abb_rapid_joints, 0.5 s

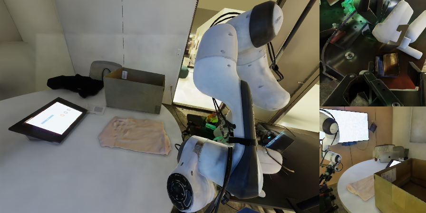R joints 9 44 40 -125 -13 108 29, 145 281 38, -66 -44 -61, -56 83 0, 58. Camera 442 538 513, 3 -85 -52, -98 -13 15
MoveAbsJ [8.9,44.3,40.2,-125.1,-12.5,107.8,28.6], vmax, fine, tool0;
g_MoveTo 58.2;

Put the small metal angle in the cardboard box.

MoveAbsJ [9.4,45.7,38.6,-128.2,-13.8,112.8,29.3], vmax, fine, tool0;
g_MoveTo 57.9;
